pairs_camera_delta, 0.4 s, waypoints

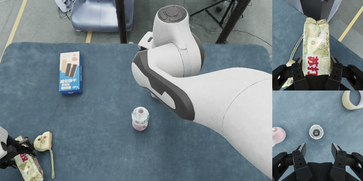R 102 -62 761, 5 37 93, 55 -79 29, 55. L -431 268 741, 19 65 74, -80 53 -26, 54. Camera 867, -1 -40 -92

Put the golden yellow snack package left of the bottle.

R: position x=-6 y=-3 z=-1 rotation rx=-1.6 ry=-1.7 rz=+0.8 grip=+1 | L: position x=+121 y=-80 z=+10 rotation rx=+1.6 ry=+0.8 rz=-0.7 grip=-1
